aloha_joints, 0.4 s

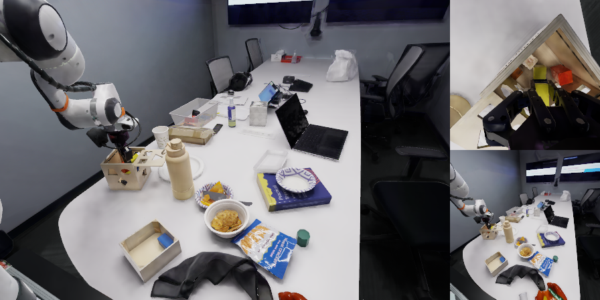R joints 26 45 4 -100 -6 146 56, 565 334 106, 0 1 -100, 38 93 1, 28. Camera 27 -415 645, 76 38 -53, 42 -91 -5
[0.454, 0.781, 0.078, -1.751, -0.107, 2.540, 0.976, 0.32]

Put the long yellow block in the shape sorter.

[0.483, 0.828, 0.069, -1.712, -0.106, 2.546, 1.019, 0.00]
